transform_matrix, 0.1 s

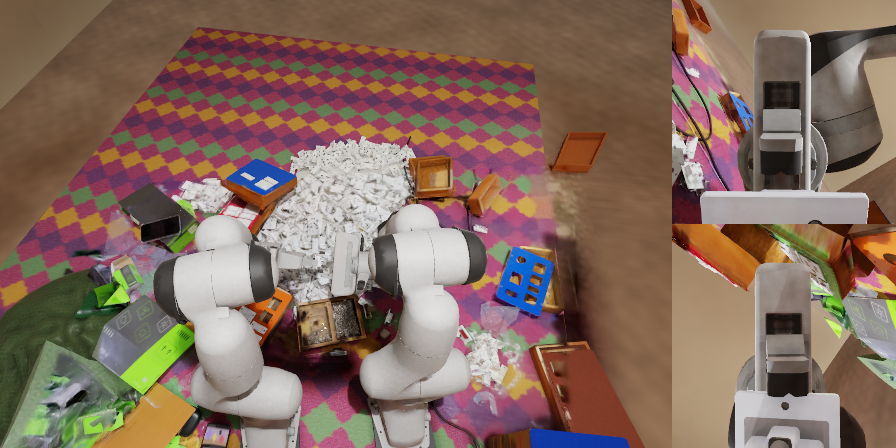R 378 1 233, 14 99 10, -82 17 -55, 49. L 380 24 235, -16 -98 -12, -56 -1 83, 56. Camera -188 -7 1265, 56 -4 -82, -9 -100 -1
right matrix: 0.556 -0.820 0.140 0.378 0.003 0.171 0.985 0.001 -0.831 -0.547 0.098 0.233; gripper: 0.049
left matrix: 0.813 -0.558 -0.163 0.380 -0.204 -0.010 -0.979 0.024 0.545 0.830 -0.122 0.235; gripper: 0.056

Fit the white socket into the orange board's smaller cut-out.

right matrix: 0.556 -0.819 0.142 0.378 0.002 0.172 0.985 0.001 -0.831 -0.547 0.098 0.233; gripper: 0.050
left matrix: 0.813 -0.559 -0.164 0.379 -0.208 -0.016 -0.978 0.027 0.544 0.829 -0.130 0.235; gripper: 0.016
